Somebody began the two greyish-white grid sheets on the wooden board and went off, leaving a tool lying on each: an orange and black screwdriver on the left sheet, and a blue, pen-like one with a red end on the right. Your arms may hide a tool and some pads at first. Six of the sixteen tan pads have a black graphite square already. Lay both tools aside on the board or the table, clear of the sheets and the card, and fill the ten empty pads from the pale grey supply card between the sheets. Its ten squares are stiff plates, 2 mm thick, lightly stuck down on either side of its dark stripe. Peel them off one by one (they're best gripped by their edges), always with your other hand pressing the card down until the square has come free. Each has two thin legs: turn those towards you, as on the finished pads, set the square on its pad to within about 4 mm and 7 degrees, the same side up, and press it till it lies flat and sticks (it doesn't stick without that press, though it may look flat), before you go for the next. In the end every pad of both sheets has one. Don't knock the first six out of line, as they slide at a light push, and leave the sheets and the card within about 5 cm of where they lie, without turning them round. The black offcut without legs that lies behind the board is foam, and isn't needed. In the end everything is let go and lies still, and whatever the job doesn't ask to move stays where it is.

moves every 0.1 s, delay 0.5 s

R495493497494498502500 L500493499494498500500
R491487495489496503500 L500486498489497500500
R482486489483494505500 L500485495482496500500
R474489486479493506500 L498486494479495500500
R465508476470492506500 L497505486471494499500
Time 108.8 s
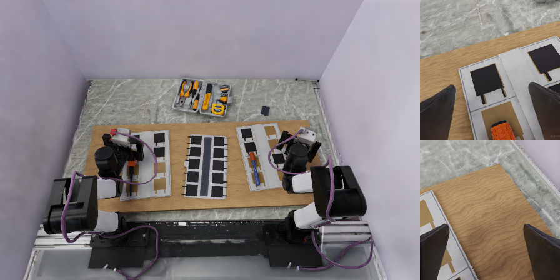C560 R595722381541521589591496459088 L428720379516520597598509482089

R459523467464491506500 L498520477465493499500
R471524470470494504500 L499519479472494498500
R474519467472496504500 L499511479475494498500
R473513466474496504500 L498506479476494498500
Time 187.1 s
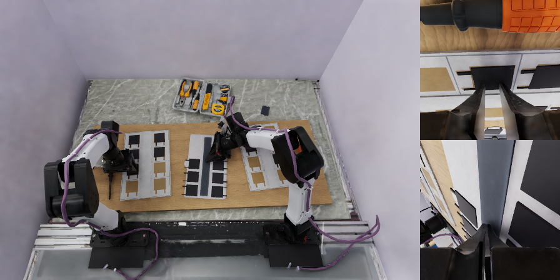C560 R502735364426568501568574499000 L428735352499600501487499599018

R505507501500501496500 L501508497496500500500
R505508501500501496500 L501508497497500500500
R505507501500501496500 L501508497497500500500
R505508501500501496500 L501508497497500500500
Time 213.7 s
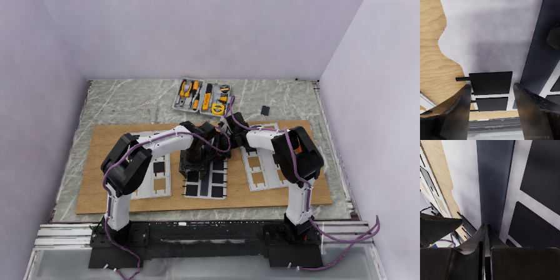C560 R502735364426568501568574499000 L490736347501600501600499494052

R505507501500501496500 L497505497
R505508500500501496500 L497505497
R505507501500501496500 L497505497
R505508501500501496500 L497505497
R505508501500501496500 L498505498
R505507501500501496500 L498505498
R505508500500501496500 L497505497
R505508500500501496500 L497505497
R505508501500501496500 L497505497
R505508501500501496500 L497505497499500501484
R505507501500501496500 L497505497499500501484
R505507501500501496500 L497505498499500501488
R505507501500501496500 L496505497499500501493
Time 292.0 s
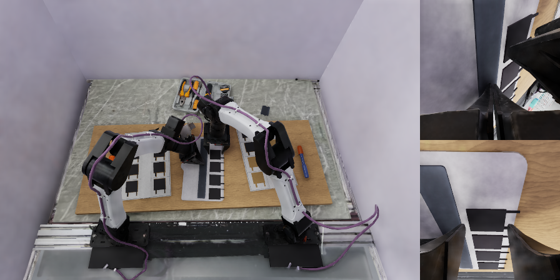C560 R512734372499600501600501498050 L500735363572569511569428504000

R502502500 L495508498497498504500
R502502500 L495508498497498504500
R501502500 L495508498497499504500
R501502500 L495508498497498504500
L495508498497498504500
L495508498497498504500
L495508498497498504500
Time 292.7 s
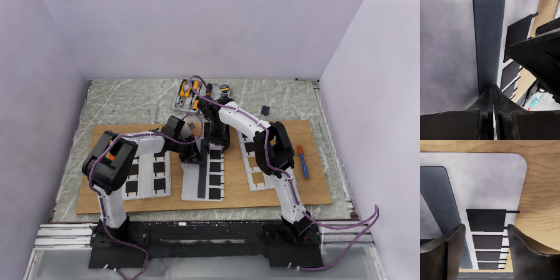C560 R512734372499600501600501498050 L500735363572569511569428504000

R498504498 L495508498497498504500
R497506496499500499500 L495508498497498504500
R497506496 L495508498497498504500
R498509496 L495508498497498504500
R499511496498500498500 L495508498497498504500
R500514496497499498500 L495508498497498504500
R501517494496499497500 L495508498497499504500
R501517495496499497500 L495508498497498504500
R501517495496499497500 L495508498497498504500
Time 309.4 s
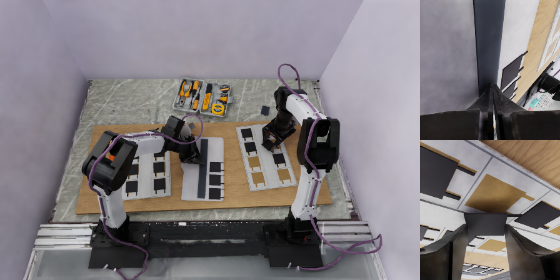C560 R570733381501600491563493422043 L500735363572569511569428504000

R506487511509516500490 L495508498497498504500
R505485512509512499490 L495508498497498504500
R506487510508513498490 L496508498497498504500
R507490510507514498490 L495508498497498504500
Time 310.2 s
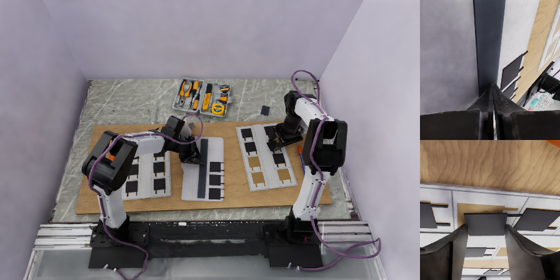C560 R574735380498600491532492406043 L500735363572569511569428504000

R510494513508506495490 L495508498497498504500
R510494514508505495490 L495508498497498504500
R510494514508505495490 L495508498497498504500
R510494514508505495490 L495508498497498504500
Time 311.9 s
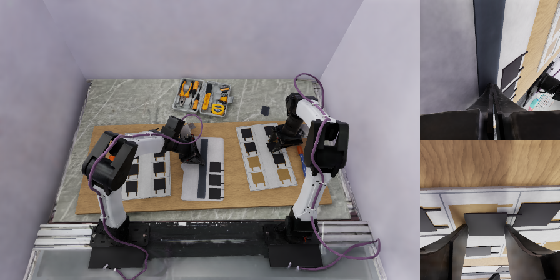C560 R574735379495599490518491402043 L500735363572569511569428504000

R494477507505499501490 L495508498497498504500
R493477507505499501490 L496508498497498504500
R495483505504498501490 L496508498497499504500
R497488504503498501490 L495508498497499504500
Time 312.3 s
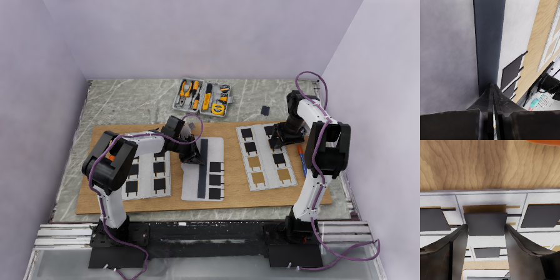C560 R576733383500600496513496401043 L500735363572569511569428504000

R498491504503498501490 L495508498497498504500
R498493502502498501490 L495508498497498504500
R498494501501497501490 L496508498497498504500
R498497499 L496508498497498504500
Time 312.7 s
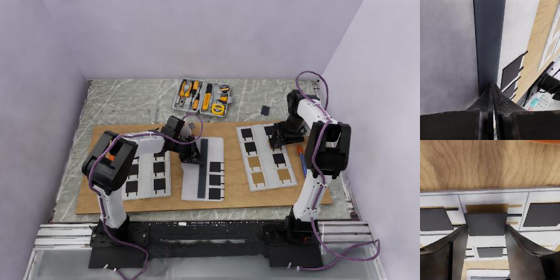C560 R576733383501600497511497401043 L500735363572569511569428504000

R499499498499497501490 L495508498497498504500
R499502497499498501490 L495508498497498504500
R499503496498497502490 L495508498497498504500
R498502495498497502490 L496508498497498504500
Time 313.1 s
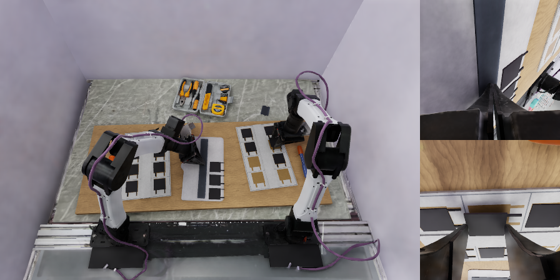C560 R576733384501600498511498401043 L500735363572569511569428504000

R498499496499497502490 L495508498497498504500
R498497496499497502490 L495508498497498504500
R498496497499497502490 L496508498497498504500
R498495497499497502490 L495508498497498504500
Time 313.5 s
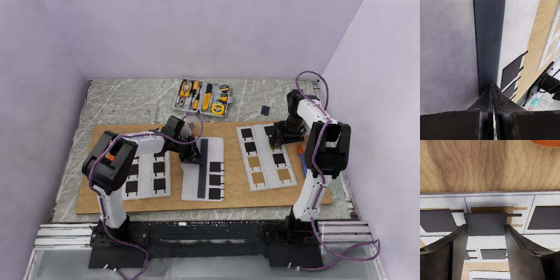C560 R576734384501600499511499401043 L500735363572569511569428504000

R498495497499497502490 L495508498497498504500
R498495498499497502490 L495508498497498504500
R497495499 L495508498497498504500
R497495500 L496508498497498504500
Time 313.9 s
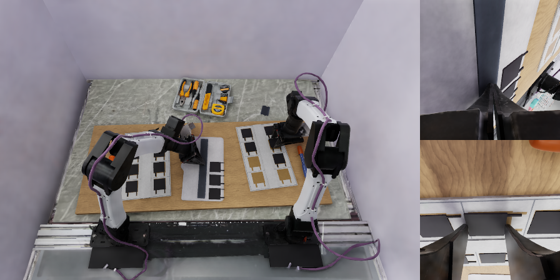C560 R576735384501600498511498401043 L500735363572569511569428504000

R497495500 L496508498497498504500
R498496500 L495508498497498504500
R498497500 L495508498497498504500
R499498500 L495508498497498504500
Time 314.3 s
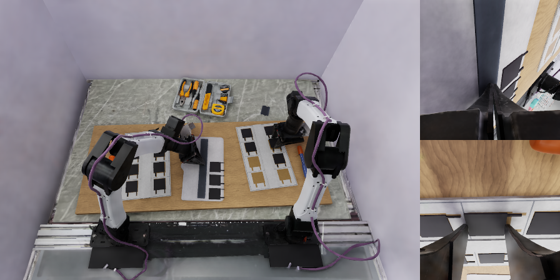C560 R577735384501600498513498401043 L500735363572569511569428504000

L495508498497498504500
L496508498497498504500
L495508498497498504500
L496508498497499504500
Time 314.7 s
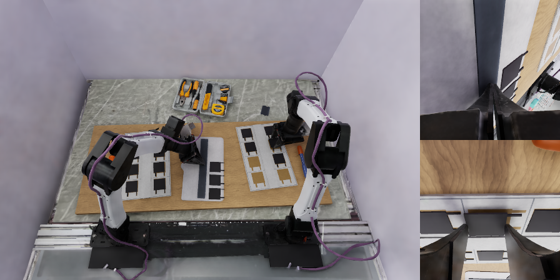C560 R576734384500600498514498401043 L500735363572569511569428504000

R502502499 L495508498497498504500
R503504498500499499490 L495508498497498504500
R503505498 L496508498497498504500
R502505498 L495508498497498504500
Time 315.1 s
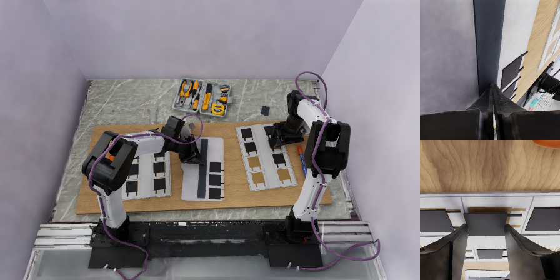C560 R576734384500600498514498401043 L500735363572569511569428504000

R502505498 L496508498497499504500
R502505498 L496508498497498504500
R502505498 L496508498497498504500
R502505498 L495508498497498504500
R502505498 L495508498497498504500
R502504498 L496508498497498504500
R502502500 L496508498497498504500
L495508498497498504500
L495508498497498504500
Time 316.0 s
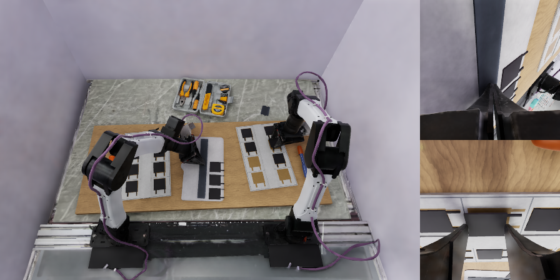C560 R576734384499600498515498401043 L500735363572569511569428504000

L496508498497498504500
L496508498497499504500
L496508498497498504500
L495508498497498504500
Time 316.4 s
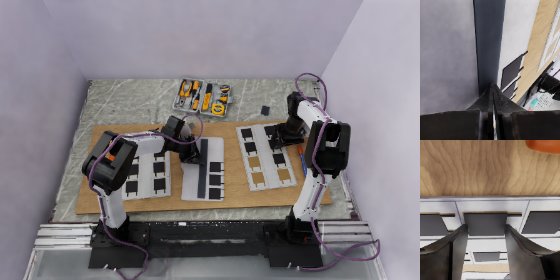C560 R576735383499600497515497401043 L500735363572569511569428504000

L495508498497498504500
L496508498497498504500
R500500499500500500518 L496508498497499504500
R500500499500500501518 L495508498497498504500
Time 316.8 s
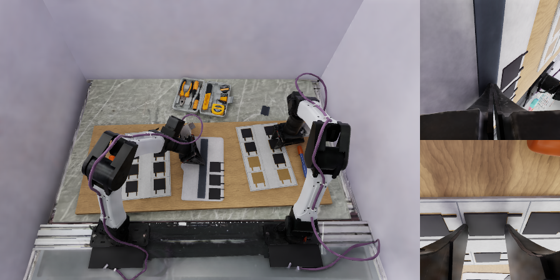C560 R576735383500600497515497401043 L500735363572569511569428504000

R500500499500500501515 L495508498497498504500
L496508498497498504500
L495508498497498504500
L495508498497498504500
L496508498497499504500
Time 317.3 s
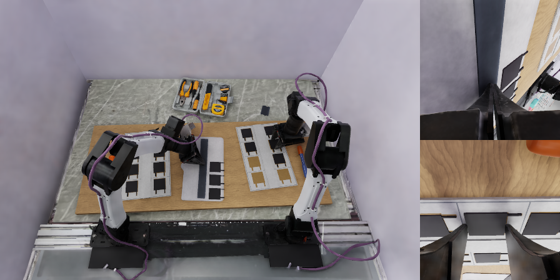C560 R577735383500600497515497401052 L500735363572569511569428504000

R499488504505500500500 L496508498497499504500
R500476508509500500500 L496508498497498504500
R500476508509500500500 L496508498497498504500
R500477508508500500500 L495508498497498504500
R500488506505500500500 L495508498497498504500
R500498503501500500500 L496508498497499504500
R499499503 L496508498497498504500
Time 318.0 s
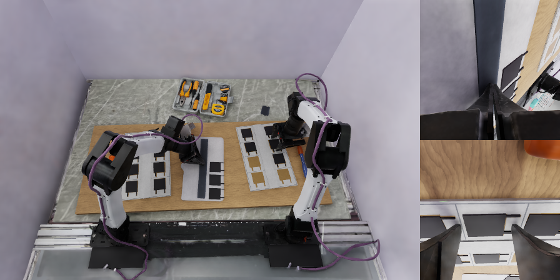C560 R577735383500600497515497401060 L500735363572569511569428504000

R499499503 L495508498497498504500
R499499503 L496508498497498504500
R499499503 L496508498497498504500
R500499503 L495508498497498504500
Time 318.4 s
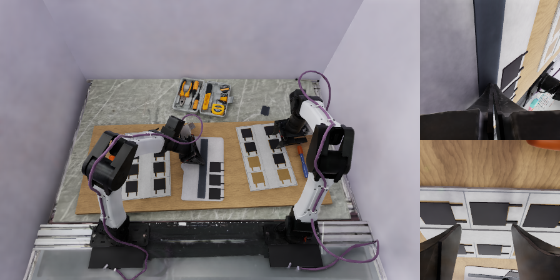C560 R577731384501600503515503401060 L500735363572569511569428504000

R500499503 L495508498497498504500
R500499503 L496508498497498504500
R500499503 L496508498497498504500
R499499503 L495508498497498504500
R500499503 L495508498497498504500
L496508498497499504500
L496508498497498504500
R499502499 L496508498497498504500
R499502499 L495508498497498504500
R499502499 L495508498497498503500
R499501499500500501460 L496508498497498504500
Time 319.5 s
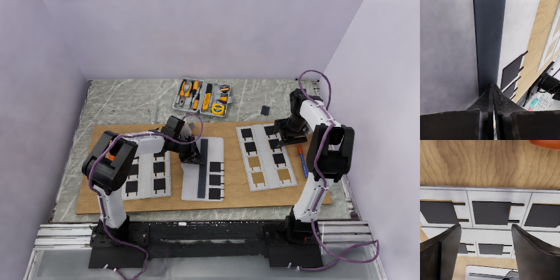C560 R577730385501600504515504401060 L500735363572569511569428504000

R499501499500500501460 L496508498497499504500
R499506497498500501469 L495508498497498504500
R499510496497500501500 L496508498497498504500
R499514496496500501500 L496508498497498504500
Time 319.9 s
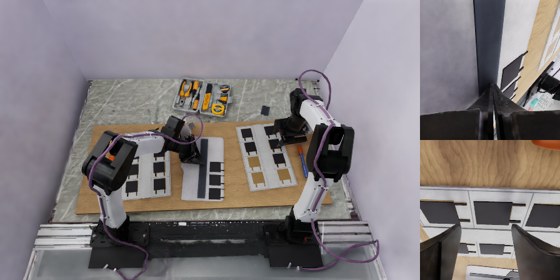C560 R577730385501600504515504401060 L500735363572569511569428504000

R499514495495500501500 L495508498497498504500
R499512496496500501500 L496508498497498503500
R499510496497500501500 L496508498497498504500
R499509497497500501500 L496508498497498504500
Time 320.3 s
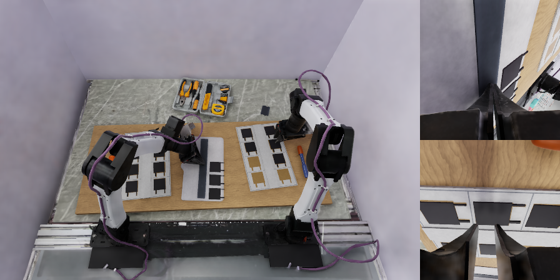C560 R577731385501600503515503401019 L500735363572569511569428504000

R499509496497500501500 L495508498497498504500
R499509496 L496508498497498504500
R499508496 L496508498497498504500
R499508496 L496508498497498504500
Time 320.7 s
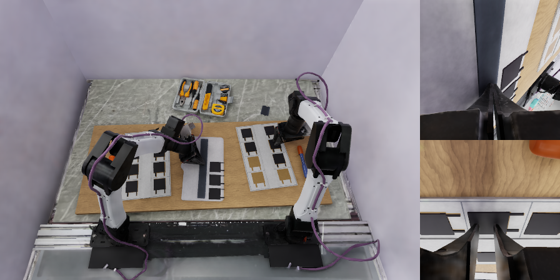C560 R577735384500600499515499401018 L500735363572569511569428504000

R499508496 L495508498497498504500
R499509496 L495508498497498504500
R499508496 L496508498497498504500
R499508496 L495508498497498504500
R499508496 L496508498497498504500
R499508496 L496508498497498504500
R499508496 L496508498497498504500
R499508496 L495508498497498504500
R499508496 L495508498497498504500
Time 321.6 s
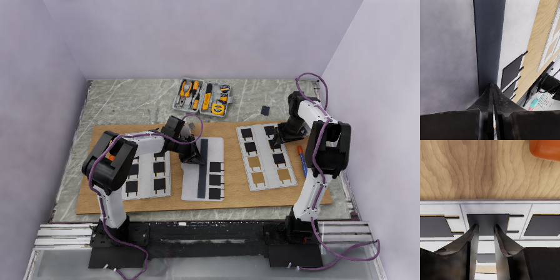C560 R577735384500600498515498401018 L500735363572569511569428504000

R499508496 L496508498497498504500
R499508496 L496508498497498504500
R499491502503500500500 L496508498497498504500
R500475509508500499500 L495508498497498504500
R500472507507500499500 L496508498497498504500
R500469506506500499500 L496508498497498504500
R500468505505500499500 L495508498497498504500
R500469501504500500500 L495508498497498504500
R492473494502494499500 L496508498497498504500
R485475489501487499500 L496508498497498504500
R472475486503481499535 L495508498497498504500
R460473484504478499535 L496508498497498504500
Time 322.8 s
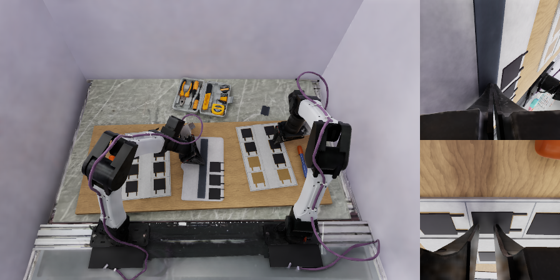C560 R577734385500600500515500401018 L500735363572569511569428504000

R465474487505482500525 L496508498497498504500
R464478483504484500500 L496508498497499503500
R466484479502485500500 L496508498497498503500
R463487477502485500500 L496508498497498504500
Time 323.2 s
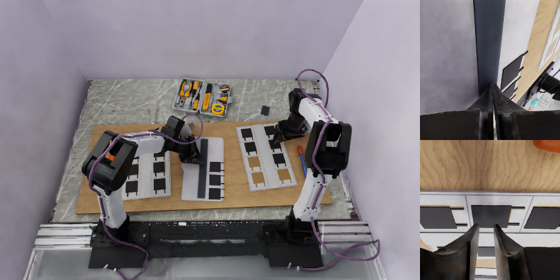C560 R576732384500600498519498402023 L500735363572569511569428504000

R457487477502484500500 L496508498497498504500
R455485478503484500500 L496508498497498504500
R457485481504485500500 L496508498497498504500
R458485480504485501500 L496508498497498504500
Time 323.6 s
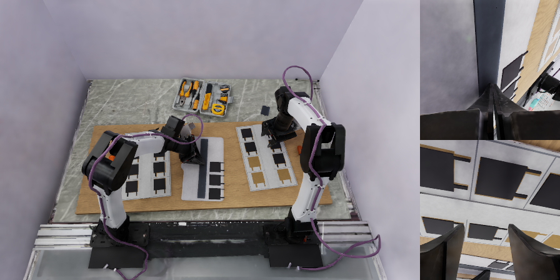C560 R565729382500600501536501407052 L500735363572569511569428504000

R458486479504485501500 L495508498497498504500
R460486480504486501500 L496508498497498504500
R459486481504485501500 L496508498497498504500
R458487482504484501500 L496508498497498503500
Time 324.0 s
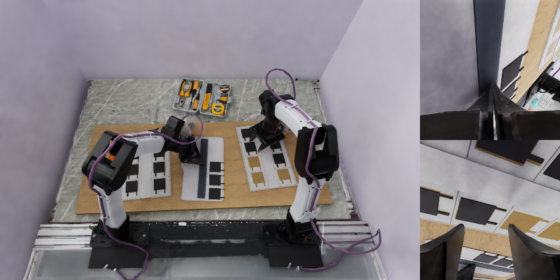C560 R552729377500600500551500414052 L500735363572569511569428504000

R463487486504486501500 L496508498497498504500
R462488487505484501500 L496508498497498504500
R461491488504482501500 L495508498497498504500
R463495487503479500500 L496508498497498504500
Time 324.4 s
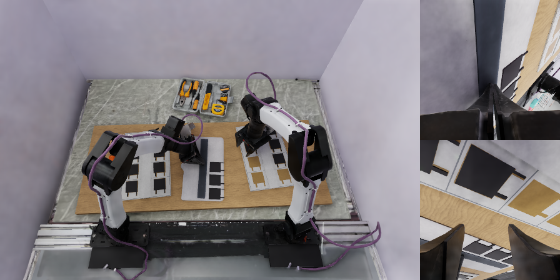C560 R539729371500600499564499423052 L500735363572569511569428504000

R465498488502478500500 L496508498497498503500
R472497490502477500500 L495508498497498504500
R478496492503477500500 L496508498497498504500
R483494494503476500500 L496508498497498503500
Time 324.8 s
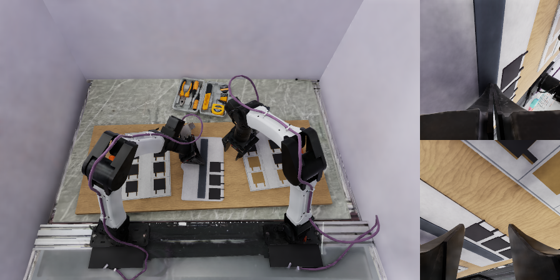C560 R527728366499600502575502434052 L500735363572569511569428504000

R487493494503475500500 L496508498497498504500
R490498495502477499500 L496508498497498504500
R493502494501479499500 L496508498497498503500
R495505494500482498500 L496508498497498504500
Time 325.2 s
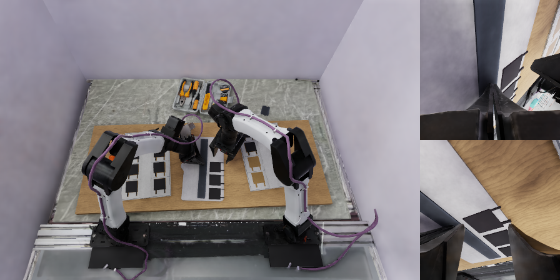C560 R517729363499600502587502450052 L500735363572569511569428504000

R495505494501485499500 L496508498497498504500
R495500496501489500500 L496508498497498504500
R494499497502488500500 L496508498497498503500
R494500497502487500500 L496508498497498503500
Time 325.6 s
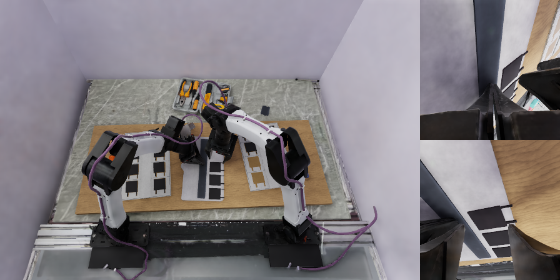C560 R513730362498600503595502469052 L500735363572569511569428504000

R494503497501485500500 L496508498497499504500
R493502498502485501500 L496508498497498504500
R493498500503488501500 L495508498497498504500
R493495501503492502500 L496508498497498504500
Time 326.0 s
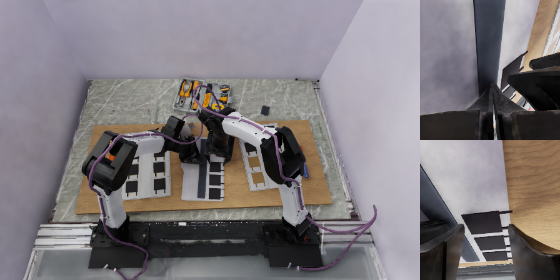C560 R513733360501600500598499481052 L500735363572569511569428504000

R493495500503495502500 L496508498497498504500
R493495500503496502500 L496508498497498504500
R493495500502497501500 L496508498497498504500
R493495500502497501500 L496508498497498503500
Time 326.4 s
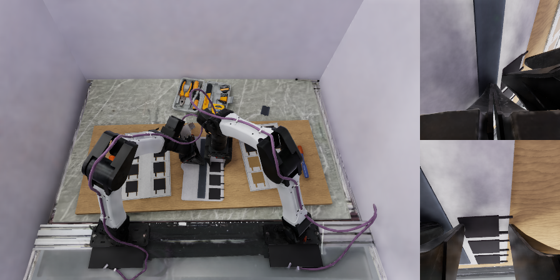C560 R513736359502600499600498492052 L500735363572569511569428504000

R493495500502498501500 L496508498497498503500
R495496500 L496508498497499504500
R499497502 L496508498497498504500
R501497503 L496508498497498504500
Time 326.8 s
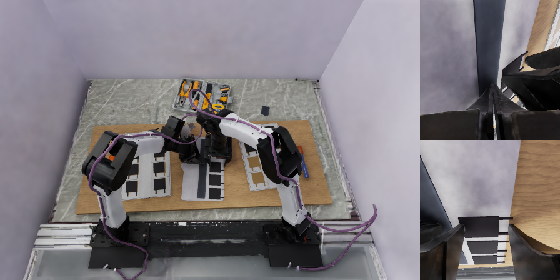C560 R513736359502600499600498495052 L500735363572569511569428504000

R501498503 L496508498497498503500
R501498503 L495508498497498504500
R501498503 L496508498497499503500
R501498503 L496508498497498503500
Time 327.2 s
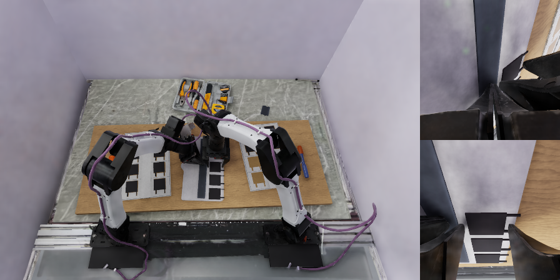C560 R511735358501600500600499498052 L500735363572569511569428504000

R501498502 L496508498497498504500
R501499502 L496508498497498504500
L496508498497498504500
L496508498497498503500
R500500500 L496508498497499503500
R501501499 L496508498497498504500
R501503499499500500500 L496508498497498504500
R502504498 L496508498497498504500
R503507496498500498500 L496508498497498504500
R503509496497500498500 L496508498497498504500
R503509496497500498500 L496508498497498503500
R504509496497500498500 L495508498497498504500
R503509496497500498500 L496508498497499504500
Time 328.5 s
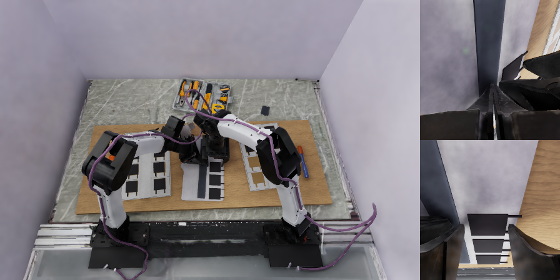C560 R511735359501600501600499498052 L500735363572569511569428504000

R503509496497500498500 L496508498497499503500
R503509496497500498500 L496508498497498503500
R503509496497500498500 L496508498497498504500
R503508496498500498500 L496508498497498504500
R503506496 L496508498497498504500
R502504496 L496508498497499503500
R502504497 L496508498497498503500
R503504497 L496508498497498504500
R503504497 L496508498497498504500
R503504497 L496508498497498504500
